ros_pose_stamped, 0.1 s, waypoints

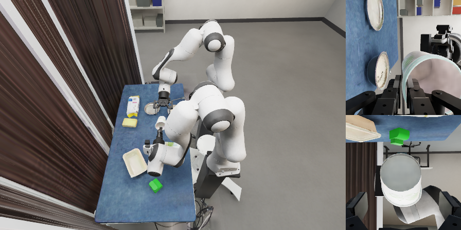R 392 -9 216, -2 97 -25, -100 -2 -1, 78. L 392 109 178, 2 -98 -21, 1 -21 98, 6. Camera 265 714 1116, 5 -62 -78, -100 -7 -1
right_pose: {position: {x: 0.3918, y: -0.0086, z: 0.2161}, orientation: {x: -0.566, y: 0.551, z: 0.437, w: 0.430}}
right_gripper: {position: 0.0779}
left_pose: {position: {x: 0.3923, y: 0.1094, z: 0.1777}, orientation: {x: 0.777, y: 0.010, z: 0.004, w: 0.630}}
left_gripper: {position: 0.0064}

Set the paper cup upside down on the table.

right_pose: {position: {x: 0.3954, y: 0.0323, z: 0.2023}, orientation: {x: -0.565, y: 0.557, z: 0.433, w: 0.429}}
right_gripper: {position: 0.0780}
left_pose: {position: {x: 0.3917, y: 0.1100, z: 0.1770}, orientation: {x: 0.776, y: 0.007, z: 0.002, w: 0.630}}
left_gripper: {position: 0.0065}
